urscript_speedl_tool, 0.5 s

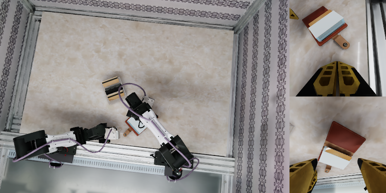R -17 1393 144, -2 100 0, 93 2 -36, 92. L -158 1438 72, 69 72 13, 6 12 -99, 0. Camera 1451, 0 98 18, 100 0 0

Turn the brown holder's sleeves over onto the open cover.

speedl(in_tool([-0.016, -0.010, -0.002, 0.05, 0.07, -0.66]), a=5) # right
rq_move(0) # right
speedl(in_tool([-0.002, -0.002, 0.000, 0.02, 0.00, 0.00]), a=5) # left
rq_move(255) # left
